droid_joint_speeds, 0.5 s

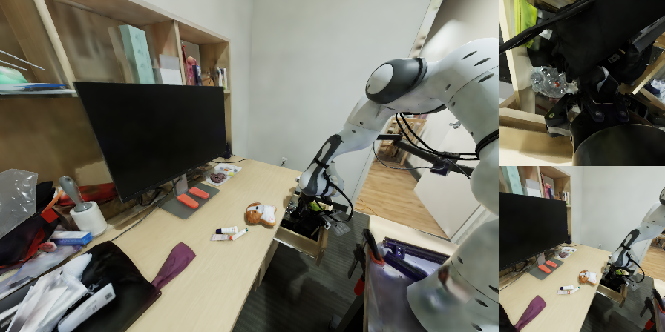R joints -56 58 12 -119 -2 181 -72, 411 -341 -102, 17 5 -98, -41 91 -2, 53. Camera 268 378 520, 49 -74 -45, -82 -57 4

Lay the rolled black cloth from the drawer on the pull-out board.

[-0.01, -0.01, 0.01, -0.01, -0.01, -0.01, 0.00, 0.84]
